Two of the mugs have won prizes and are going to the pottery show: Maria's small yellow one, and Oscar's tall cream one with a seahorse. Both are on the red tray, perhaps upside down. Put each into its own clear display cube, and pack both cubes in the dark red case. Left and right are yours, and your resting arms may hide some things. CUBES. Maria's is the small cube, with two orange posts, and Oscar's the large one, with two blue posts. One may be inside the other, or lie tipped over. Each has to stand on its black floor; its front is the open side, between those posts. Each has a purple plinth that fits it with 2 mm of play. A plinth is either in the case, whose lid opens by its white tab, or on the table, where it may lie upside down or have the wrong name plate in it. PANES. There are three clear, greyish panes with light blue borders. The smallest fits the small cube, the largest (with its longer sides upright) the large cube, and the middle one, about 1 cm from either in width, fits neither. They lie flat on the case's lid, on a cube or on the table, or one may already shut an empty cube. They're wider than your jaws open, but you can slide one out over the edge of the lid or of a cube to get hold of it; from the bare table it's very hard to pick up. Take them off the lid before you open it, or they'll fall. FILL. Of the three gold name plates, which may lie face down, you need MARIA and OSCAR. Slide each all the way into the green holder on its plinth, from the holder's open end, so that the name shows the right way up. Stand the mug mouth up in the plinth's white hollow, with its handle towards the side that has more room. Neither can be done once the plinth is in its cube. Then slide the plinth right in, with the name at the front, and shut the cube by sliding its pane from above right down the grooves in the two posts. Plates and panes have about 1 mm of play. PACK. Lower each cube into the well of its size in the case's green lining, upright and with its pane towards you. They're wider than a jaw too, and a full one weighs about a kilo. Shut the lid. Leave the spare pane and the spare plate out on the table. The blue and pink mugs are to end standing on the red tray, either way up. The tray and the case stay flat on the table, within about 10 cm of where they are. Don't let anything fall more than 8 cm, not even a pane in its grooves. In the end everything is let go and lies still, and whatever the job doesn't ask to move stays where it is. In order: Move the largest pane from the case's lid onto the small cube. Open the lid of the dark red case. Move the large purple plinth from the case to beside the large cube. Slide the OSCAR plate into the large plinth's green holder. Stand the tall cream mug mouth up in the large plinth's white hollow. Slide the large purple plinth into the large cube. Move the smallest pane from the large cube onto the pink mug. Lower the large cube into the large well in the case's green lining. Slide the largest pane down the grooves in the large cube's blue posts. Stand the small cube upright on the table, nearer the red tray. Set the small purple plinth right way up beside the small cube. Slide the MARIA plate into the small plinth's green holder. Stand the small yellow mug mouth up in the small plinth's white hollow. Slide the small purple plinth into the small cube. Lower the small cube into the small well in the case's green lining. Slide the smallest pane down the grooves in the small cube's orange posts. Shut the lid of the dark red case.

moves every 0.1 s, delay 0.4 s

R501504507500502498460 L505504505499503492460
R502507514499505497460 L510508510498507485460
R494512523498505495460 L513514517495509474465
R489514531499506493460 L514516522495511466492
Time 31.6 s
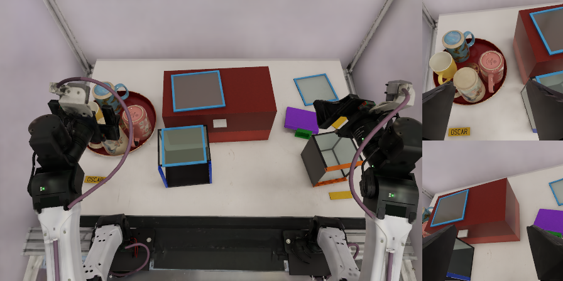C561 R570641353481509598590542513087 L426653360508525596600501491087

R479519540498505490460 L516517525495512459495
R473522546498506488471 L517516526495513455500
R469519550499506488493 L518514525496513453500
R467515552501505488500 L517510525496513453500
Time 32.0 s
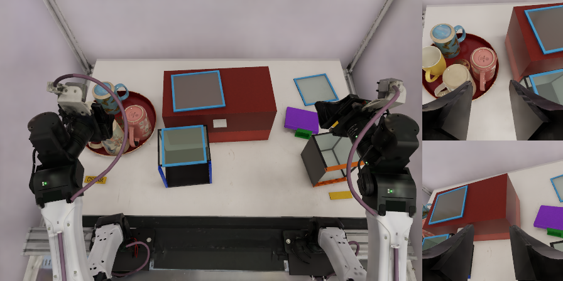C561 R566645356480513597590542513037 L426658363513529595599488490044

R468515551501505488500 L515510524497513453500
R467517551500504489500 L514508523497513454500
R466513549501503489500 L514506520498512456500
R463508550502502490500 L513504518498511459500
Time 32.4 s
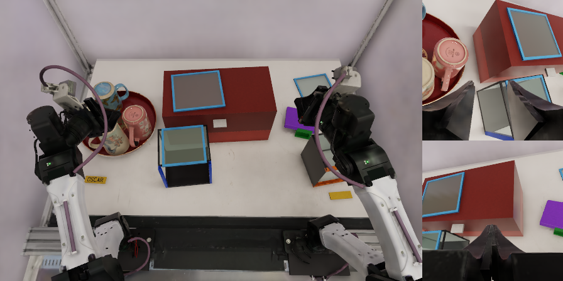C561 R551657371478527594594532513000 L427672373534530589580441490041

R462506550502502490500 L514502514499510463500
R461507550502501490500 L513500512499509467500
R462512548499501489500 L512498509499508472500
R463518546497501488500 L510497507499507475500
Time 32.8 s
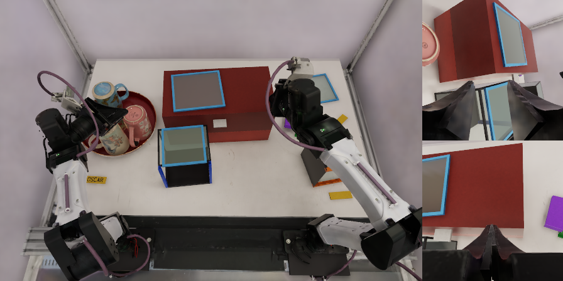C561 R540672384482540590597520510000 L430682380550521584549413493041

R463516547497500489500 L507494505500505481500
R462515545497500489500 L504494505500503485500
R471509532500500494500 L503490502501502491500
R480503518503501498500 L503489499502501495500
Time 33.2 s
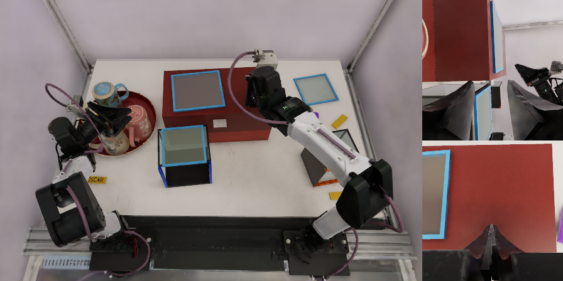C561 R525684400487549586599508511000 L431691386559509580512401502041

R493495505504501500500 L504490497503501498500
R498493503504502500500 L504493497
R500493504504502500500 L504494497
R500493504504502500500 L504496497
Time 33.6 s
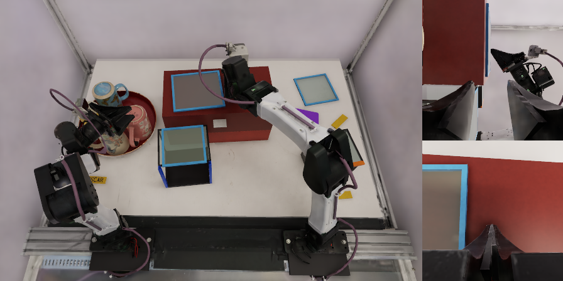C561 R514692411489554584599502512000 L431691388560504580500400504041

R500493503503502500500 L504497498
R500494503503502500500 L503497498
R499494503503501500500 L501498499
R499495503
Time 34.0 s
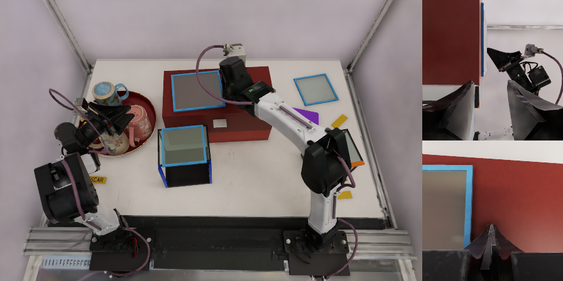C561 R513692411489553584599502512000 L432690388560502580499400503041

R499496502
R500498501
hold
hold
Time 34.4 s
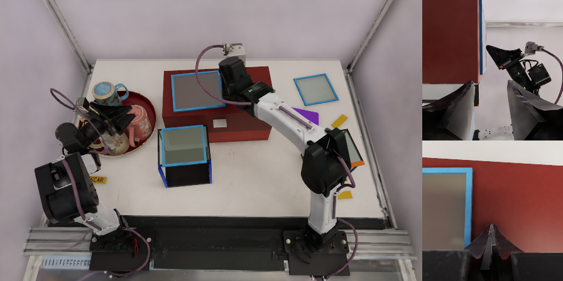C561 R513691412490552585599501511000 L433690387562501579499400502041

hold
R500507499499499499500
R499514498498498497500
R499522496496497497500
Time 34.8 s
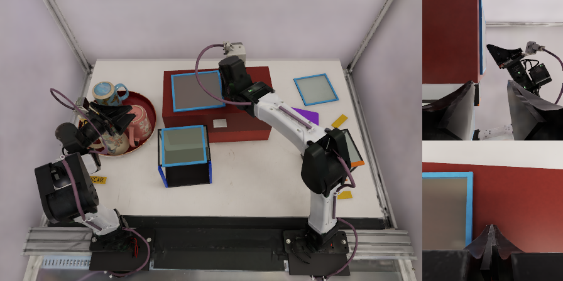C561 R513690412490551586599501511000 L433689387562501579499400502041

R499530493494497496500
R495523493494499497500
R491518492494501497500
R485518491493501497500
R480518491493500497500
R479519490492499497500
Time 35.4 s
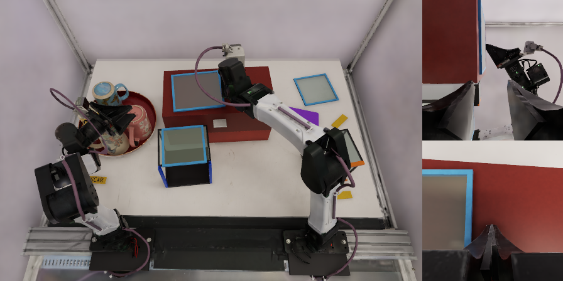C561 R512692413490550586599500511000 L433689387562501579499400502041

R481519489492499498500
R480519488492499498500
R477520487492499498500
R475519487492498499500
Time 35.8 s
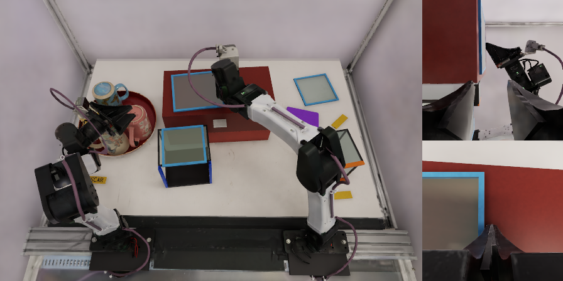C561 R508692413492549587599499510000 L433689387562501579499400502041

R475520487492498499500
R477520487491498499500
R480520488491499498500
R483521488491499498500
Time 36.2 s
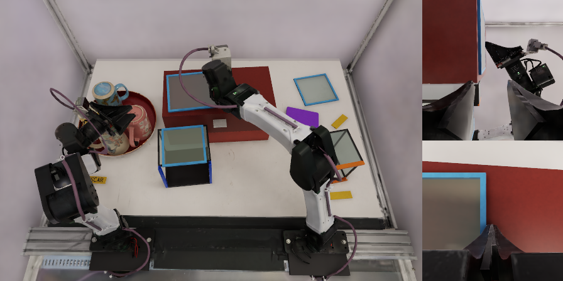C561 R503692412493549587600498510000 L433689387562501579499400502041

R486521488492498499500
R488521488492498499500
R487521489492498499500
R485521489493497499500
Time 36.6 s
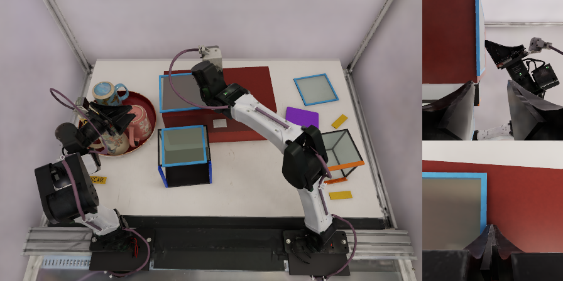C561 R496692412493549587600498510000 L433689387562501579499400502041

R483522489493497500500
R487522489493497499500
R489522490492497500500
R490521490492497500500
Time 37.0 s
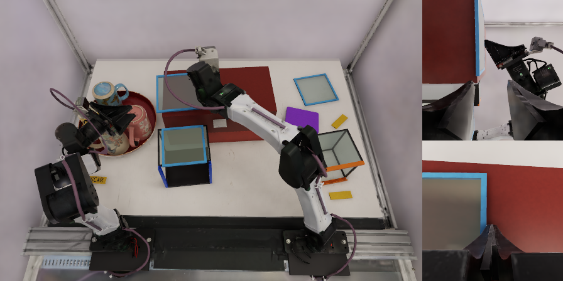C561 R494692412493549587600498509000 L433689387562501579499400502041

R491521490492496500500
R491522490492496499500
R492521490492496499500
R492521490492496499500
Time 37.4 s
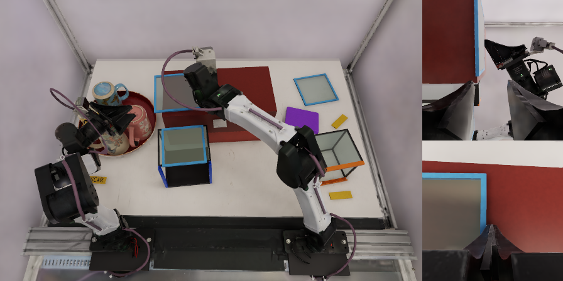C561 R493692411494548588600497508000 L433689387562501579499400502041

R493521490492496499500
R494521491492496498500
R494521491492496498500
R504506494496495500500 L500499509502500502494
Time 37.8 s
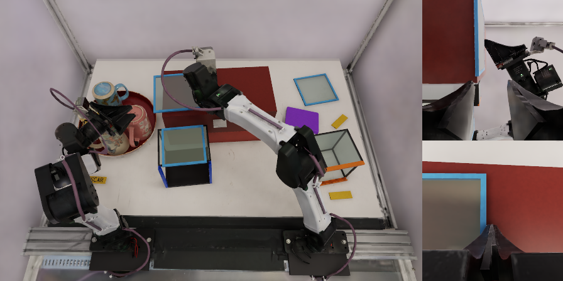C561 R492692411494548588600498508000 L433689387562501579499400502041

R515491497499495503500 L501498519504499504494
R519478489498495501500 L506502530504500504495
R521466481496496499500 L511505540505500504500
R520450478498498499500 L515510542504499502500
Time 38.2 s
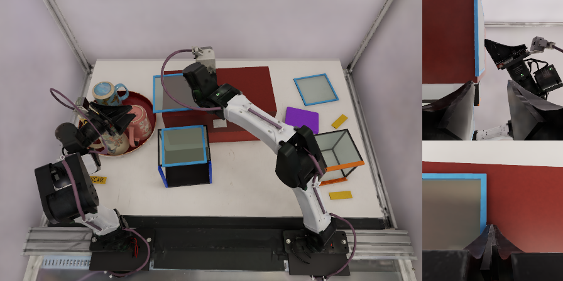C561 R492692411494548587600499508000 L433689387562501579499400502041

R519434478502500501500 L518511539504497501500
R535429479505498504500 L518510527503498500500
R551430478507497506500 L518508518502499500500
R567444468506496505500 L509502512503499500500
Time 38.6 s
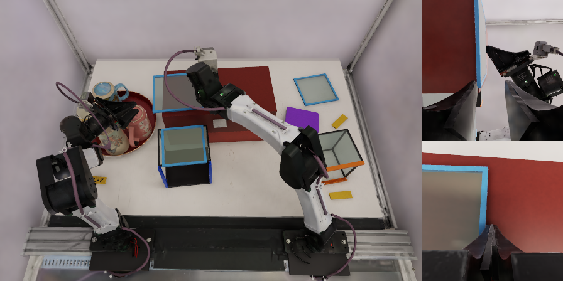C561 R493692409489552585599500513000 L436691393564502577500400502035

R576458464505497503500 L503498510504498501500
R575471462505498502500 L499496510505498501500
R568479460504497501500 L498495509505498501500
R566484458502496500500 L498496508505498501500
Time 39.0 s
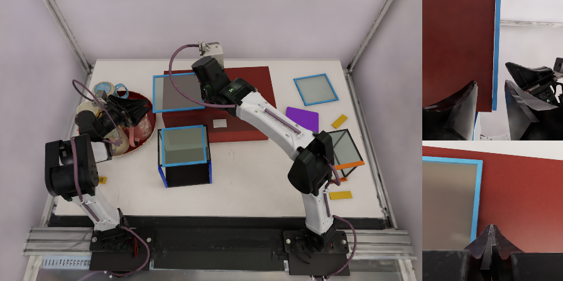C561 R499681402486554583599501516000 L443697399565504576498400506035

R567486456501496499500 L499495508504498501500
R567487455501495498500 L499495507504499501500
R567491452500495498500 L500495505503499501500
R564494451499494498500 L500497503
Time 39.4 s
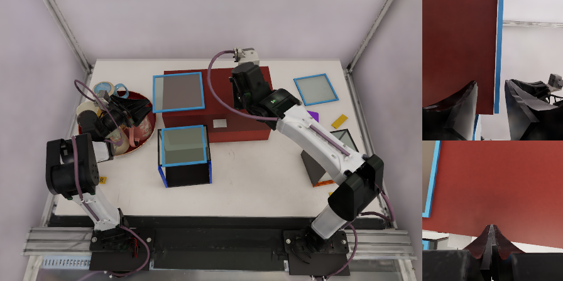C561 R521677389484556581598502518000 L444697399565504576498400506035

R562496451499493498500
R559497451499492498500
R557499450498491498500
R552495452500490498500
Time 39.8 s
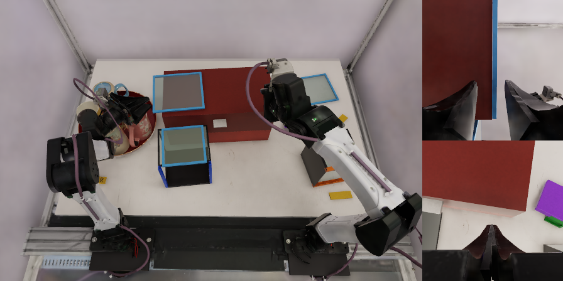C561 R541674376481557580598503521000 L443696401564501577499400503035

R547491455501489498500
R539493459502489498500
R533494463502489498500
R526493471503489498500
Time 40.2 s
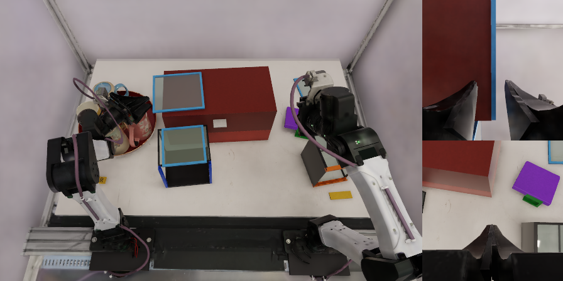C561 R564671361481557580598504521000 L443696401564501577499400503035

R521490476504490497500
R517489484504492497500
R515489488503495496500
R508491493503495496500
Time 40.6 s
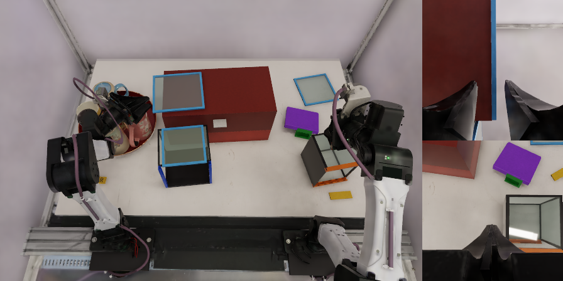C561 R578672352481559578598505520000 L443696401564501577499400502035

R502493495503496497500
R497492496504496497500
R497491496505497497500
R498490496505498497500
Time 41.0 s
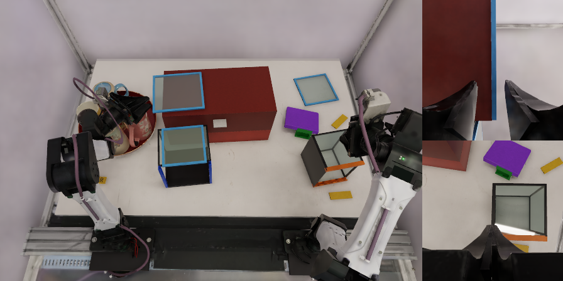C561 R586671348481559578598504521000 L443696401564501577499400502035

R498489496505498497500
R498490497505499498500
R499492498504499498500
R500497499
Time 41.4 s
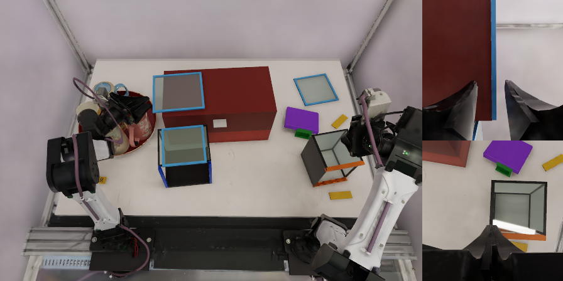C561 R587672348479561576597505523000 L443696401564501577499400502035

R501499501
R501501501
hold
hold
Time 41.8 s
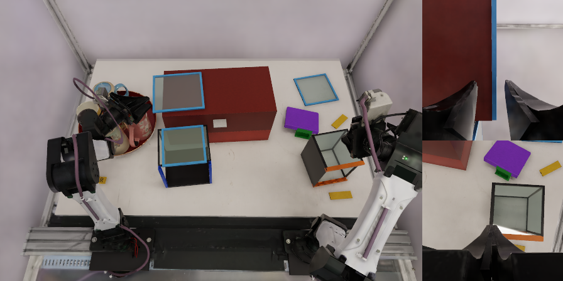C561 R586669347479558579597501525000 L443696401564501577499400503035

hold
L503502505
L506503511498500501500
L509503514
L508501515
L507501514
L505502513
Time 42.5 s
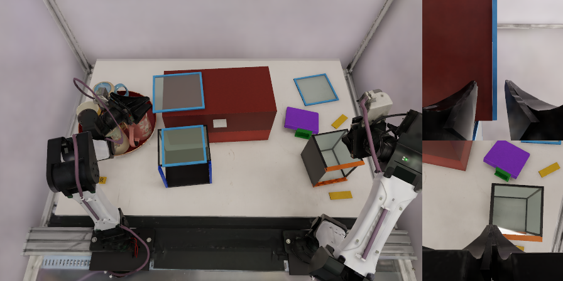C561 R586669347479558579597501525000 L444696402564502577499400503035

L503502511
L504497511502498500500
L505493511504499499500
L504493509504499499500
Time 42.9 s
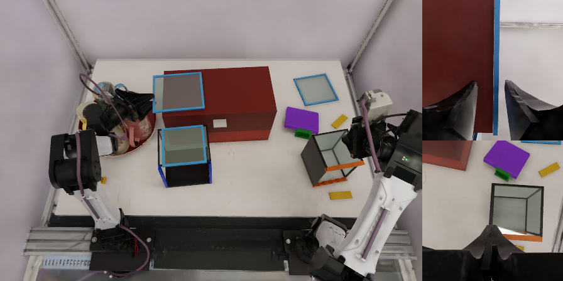C561 R586669347479558579597501525000 L448697406565503576500400505035

L502493506503499500500
L499493504503498500500
L498492503503498500500
L498492503503498500500
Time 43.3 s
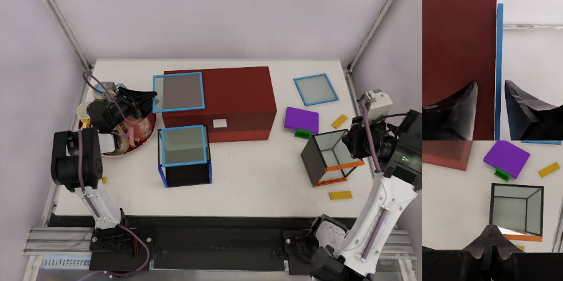C561 R586669347479558579597501525000 L449697408565503576500400505035

L499493502503499500500
L499493502503499500500
L499494501
L500495500
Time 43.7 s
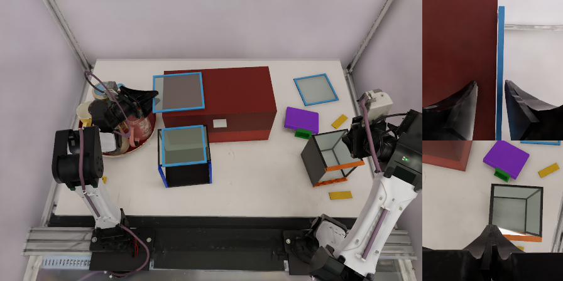C561 R586669347479557579597501525000 L450697408565503576500400505035

L500496500
L500497499
L500498499
hold
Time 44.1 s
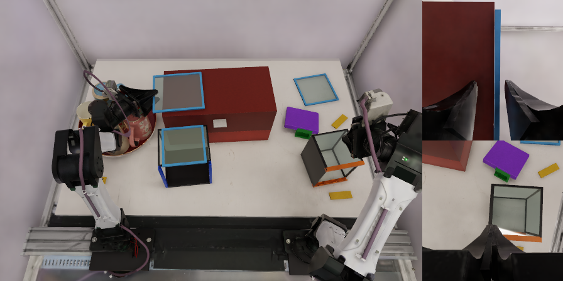C561 R586669347479557579597501525000 L449697409564502577500400503035

L500499499500500499465
L500499499500500499465
L500499499500500499478
L500504499498500500495
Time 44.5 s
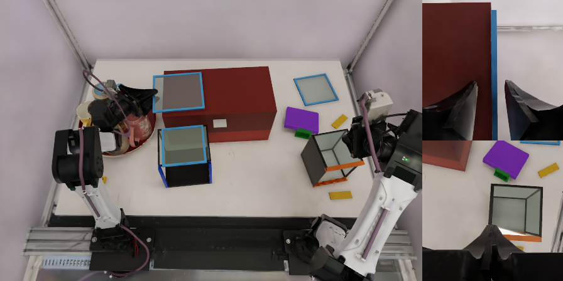C561 R586669347479557579597500525000 L449696409564501577500400502035

L500504500498500500495
L500503499499500500495
L500502499
L500502499
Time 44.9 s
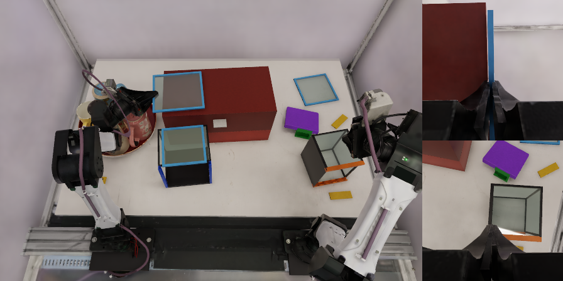C561 R587669347480558579597500525000 L449695409564500577499400501006

L500502499
L500502499
L500502499
L500502499
L500502499
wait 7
L501493499
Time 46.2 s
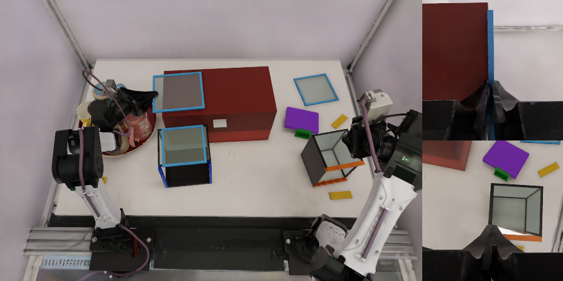C561 R586669347479558579597501525000 L449695409564501577499400501006

L501484498
L504474497498501500495
L507464496497501500495
L525452492498502500495
L542443489500504501495
L555440486503504501495
L560441483505503500495
